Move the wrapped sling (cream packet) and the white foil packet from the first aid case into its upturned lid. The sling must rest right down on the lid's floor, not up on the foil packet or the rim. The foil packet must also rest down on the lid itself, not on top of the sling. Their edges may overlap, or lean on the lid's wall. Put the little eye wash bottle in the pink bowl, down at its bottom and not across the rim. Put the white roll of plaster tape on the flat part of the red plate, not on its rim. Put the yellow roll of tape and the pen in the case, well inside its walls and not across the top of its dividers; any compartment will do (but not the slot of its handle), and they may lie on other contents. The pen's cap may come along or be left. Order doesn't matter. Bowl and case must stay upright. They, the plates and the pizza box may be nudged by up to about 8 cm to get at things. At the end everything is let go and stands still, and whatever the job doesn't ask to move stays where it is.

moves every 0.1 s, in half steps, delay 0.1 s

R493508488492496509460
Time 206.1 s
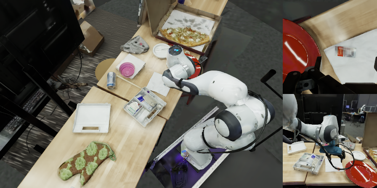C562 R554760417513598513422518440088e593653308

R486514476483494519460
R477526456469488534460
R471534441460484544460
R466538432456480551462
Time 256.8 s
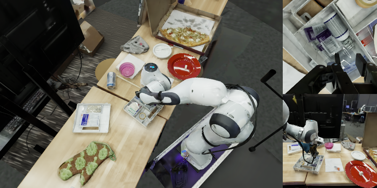C562 R505773387493600498403493478033e585653314

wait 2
R489518504500508500500
R476538507500514500500
R471554505500516500500
R471566503499514498500
R476570498499510498500
R479568496499508498500
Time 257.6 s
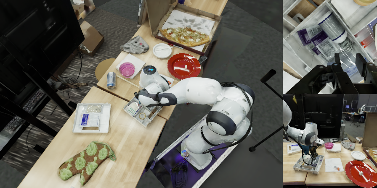C562 R503778387492600499402492482033e582653317

R485548497499508498500
R487530498499506498500
R495516499
R502508496
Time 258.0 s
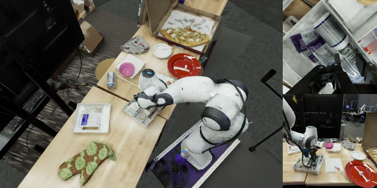C562 R502785386493600499402493483033e578653321

R510506497
R517506497
R524502505
R528500512
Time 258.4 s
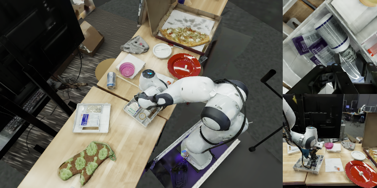C562 R504786385494600498402493484033e578653321

R529498518
R528498521
R521498516
R512498509
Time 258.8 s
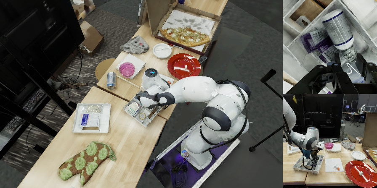C562 R508785388493600498401493485033e580653320

R507482508501494502500
R502466508500490500500
R500458504500480500500
R497456499499474498500
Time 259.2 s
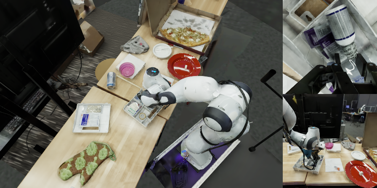C562 R508783389493600499402493481033e581653319

R496468493499464498500
R495482487498458497500
R493492481497454495500
R492498479499452494500
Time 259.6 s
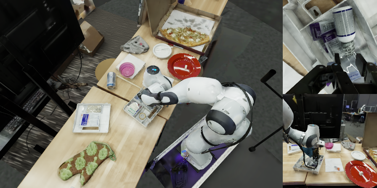C562 R508780388493600499407493465033e583653316

R492506482499458494500
R494512485500464496500
R498512492500476496500
R501512497499486494500
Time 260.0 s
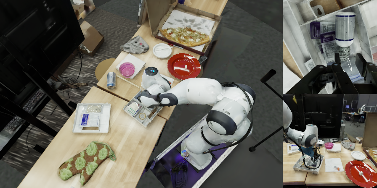C562 R507780385493600498415493447033e583653316

R500510500500492496500
R501508502500494496500
R501508502
R499506503
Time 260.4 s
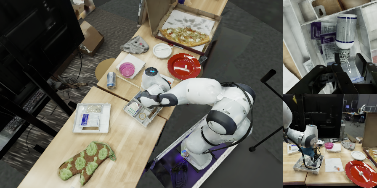C562 R507781385494600497417494444033e583653317

R498506501
R497504502
R497500502
R496498505
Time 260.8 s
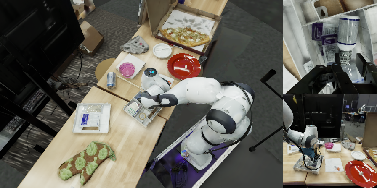C562 R507782384495600497418495442033e583653318

R496496505
R497496502
hold
hold
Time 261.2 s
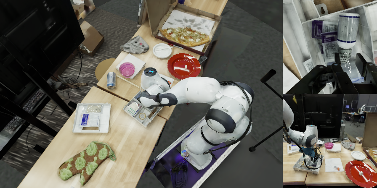C562 R507782385495600497418495442033e583653318

hold
hold
hold
R502506499500504500500
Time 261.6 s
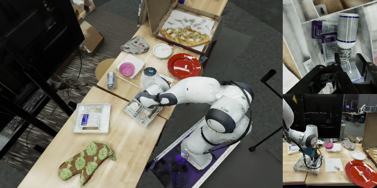C562 R507781385496600497418495443033e582653318

R503514501500508500500
R503524501500506500500
R501532502
R499526503
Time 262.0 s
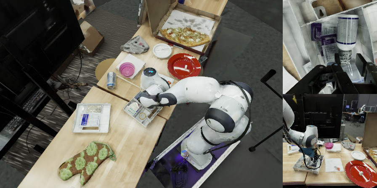C562 R507783384497600496416495445033e582653319

R498518504
R498510504
R497506506
R497504506505500504467
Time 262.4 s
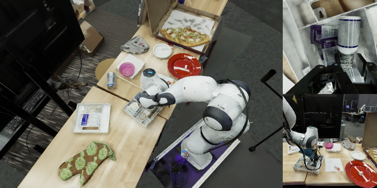C562 R507785384497600495416495445033e580653320

R497504506505500504467
R499504503502500503470
R502506499501500502477
R503506498501500502477
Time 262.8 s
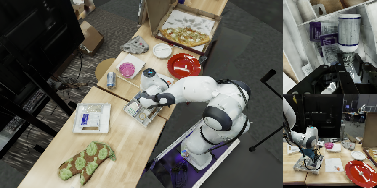C562 R507785385496600497416495446023e580653320

R503506498501500502477
R503504498
R505502497
R504502495
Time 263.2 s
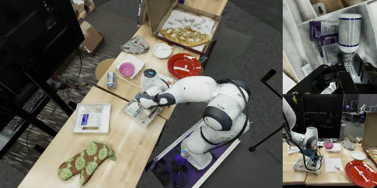C562 R507785385495600498416495446023e580653320

R504502495
R504502495
R504502495
R504502495
R504502495
R504502495
R504502495
R503502498
R503502498
R503502498
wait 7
R503476498
R503450498
R502414499
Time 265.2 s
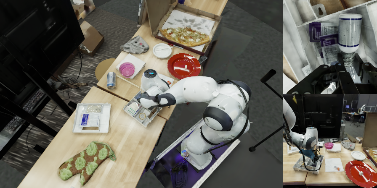C562 R507785385495600497416495446023e581653319

R497380502
R484348521502488503490
R473330537503476505490
R451360572506446510490
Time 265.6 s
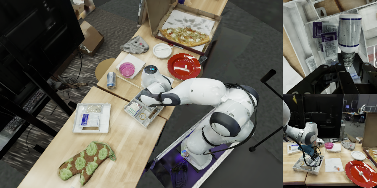C562 R508774384496600496418494443023e586652315

R433398601505422513490
R421434619504406514490
R407458627503398512490
R399468632503394512490
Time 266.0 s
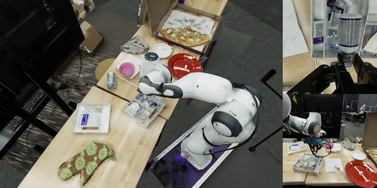C562 R501759397489599497452492413023e585653318

R393470635503394512490
R392468636504392514490
R393466638504392514490
R394464640506392515490
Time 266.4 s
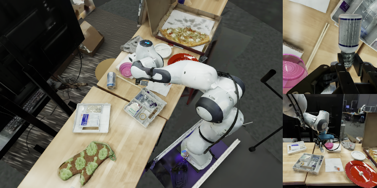C562 R491758411485598492498491400023e574655330

R395462642506392515490
R398466640506394515490
R402472638505398513490
R420504609504424511490
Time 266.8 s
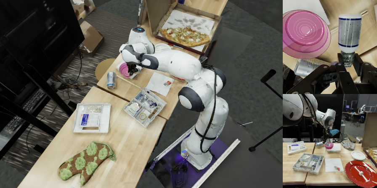C562 R478755430483597484557497418023e560663345

R435534579502448508490
R453530550502472503490
R465510532501484502490
R471486521503492501490
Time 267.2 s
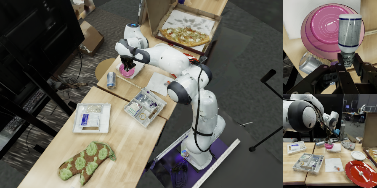C562 R473763437484597481572498431023e553670355

R478470517
R480468514
R485470513
R485478513
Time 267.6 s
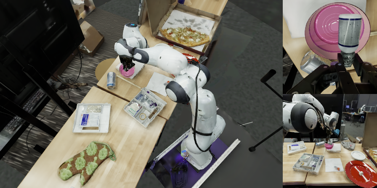C562 R472761438484597481573499432023e552672356

R488486511
R492494509
R497500506
hold
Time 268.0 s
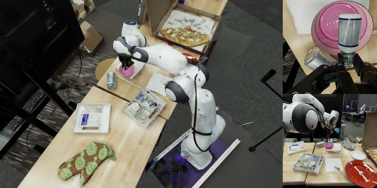C562 R470759439484597482574500432023e551672357

hold
hold
R503498498
R503498498
R503498498
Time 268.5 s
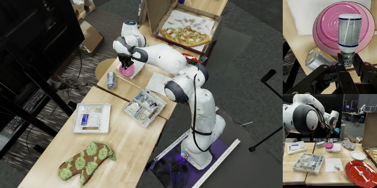C562 R470759440484597482574500433023e551673357

R502498496
R501498497
R501498497
R501498497
R498520501
R495542503
R494558506
R492572507
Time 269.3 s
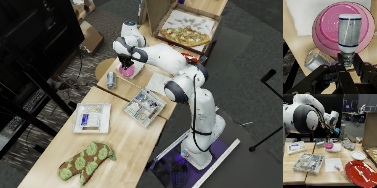C562 R470762440485597481574498433023e550674358

R492574507
R492572507
R494552506
R493532504
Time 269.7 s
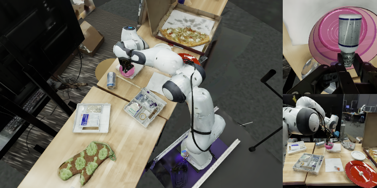C562 R470770440486597481573497432023e549676359

R493516504503500505514
R493508504503498505512
R495508503503498505512
R495508503503498505505
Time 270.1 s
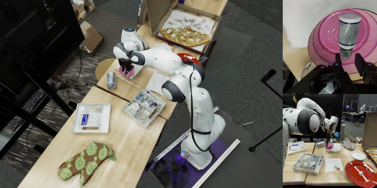C562 R470772440486597481573497432033e548676360

R497508502
R499506498
R499504498
hold
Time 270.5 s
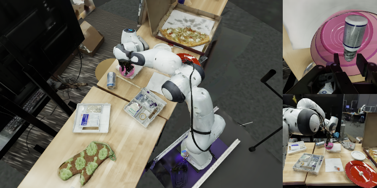C562 R469773441485597482574499433035e548676360

hold
hold
hold
R502496499
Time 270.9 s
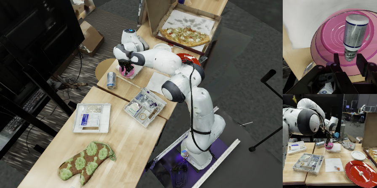C562 R469774441484597482574500433035e548676360

R503496501
hold
hold
hold
hold
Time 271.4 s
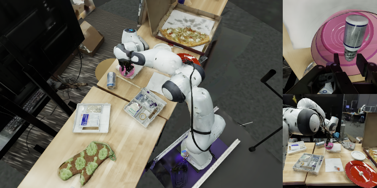C562 R469773441484597482574500433035e549676360

hold
R501472497
R501442497
R522414510502508499491
R542398522502516496491
R586422550507532492493
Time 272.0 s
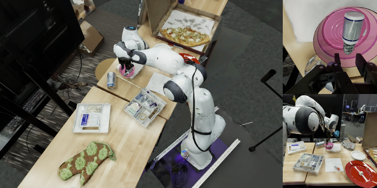C562 R470764442482597484573502432026e552673358

R625454573510546490500
R655486584513554486500
R664502588515560487500
R664506588517562486500
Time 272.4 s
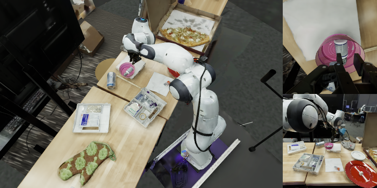C562 R487757453482598492558504419026e557669356

R657504585518562487500
R655500584520560486500
R656498586520560486500
R654498587520562486500
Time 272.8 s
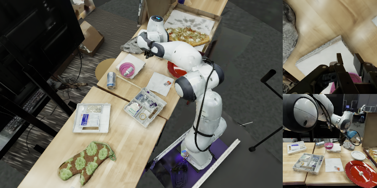C562 R512758467486599505532509406026e563666355

R653498590518562487500
R652498592518562487500
R652496595520562486500
R652498599520562486500
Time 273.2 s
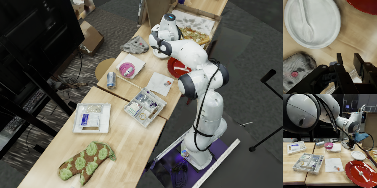C562 R536758479494598516503516401026e567666356

R650502605520560486500
R650506608520560486500
R647506614521560484500
R620528604519550485500
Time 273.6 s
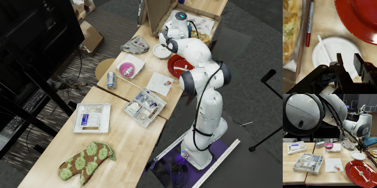C562 R560758491503597525474525407026e569667359

R590550591515540487500
R549574569511526487500
R521586553507516489500
R503560542506508490500
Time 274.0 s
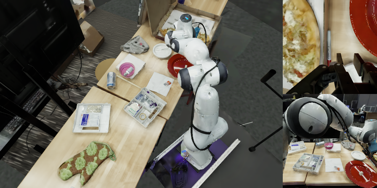C562 R575766499511595528458531414026e569672366

R497532534505506493500
R496506530504504495500
R495492528504504495500
R495488528504504495500
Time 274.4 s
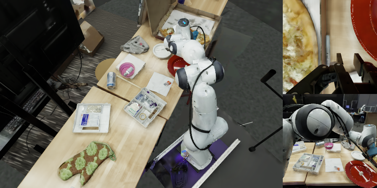C562 R576773500514595528458532415026e567675369

R494492526504504495500
R497496523
R499502514
R502504508
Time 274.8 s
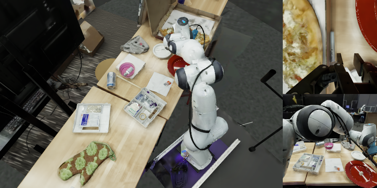C562 R575771503514594530457534416026e567676370

hold
hold
R502496496
R501496495
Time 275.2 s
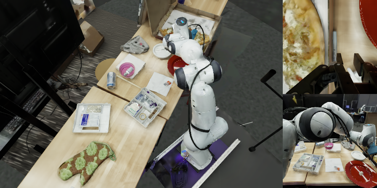C562 R575772505516594531457535417026e566677371

R499496494
R499498494
R497498495
R497498495
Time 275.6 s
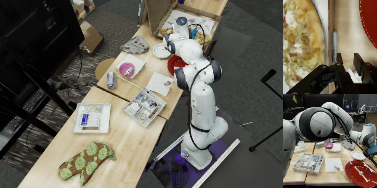C562 R575772504516594530457534417026e566678371

R500498496
R500498496
R500498496
R506524506499496503500
R512548516499492503500
R513568518499492503500
R510582522501492502500
R505570529504494502500
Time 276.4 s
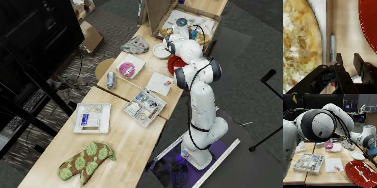C562 R577776504517594528458533416026e566679372

R502554531505494504500
R501532534505494504500
R501516538506494506500
R502508540506494506500
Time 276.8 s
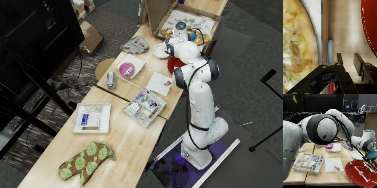C562 R578783505518594528458533415026e566682375

R504508539506494506500
R504510539503494505500
R503512537503494505500
R502514536503494505500
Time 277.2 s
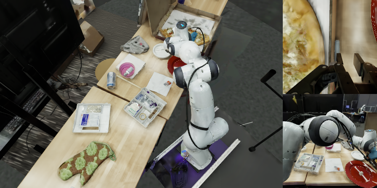C562 R579783508517594529458534416026e566684377

R505512536503494505500
R509510539503494505500
R512508544502494503500
R510508538502496503500
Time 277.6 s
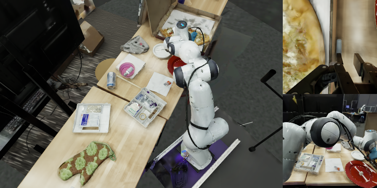C562 R579784509517594529458533415026e567685378

R506508531504496502500
R503508526505496504500
R502508524505494504500
R502508524505496504500
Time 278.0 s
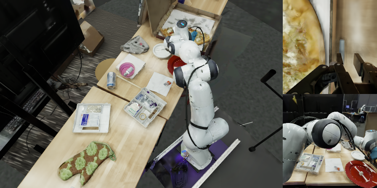C562 R579784510517594529458533415026e567686379

R502508524505496504500
R502508524505496504500
R502508524505496504500
R504508523504494502500
R505506520504496502500
R505502516
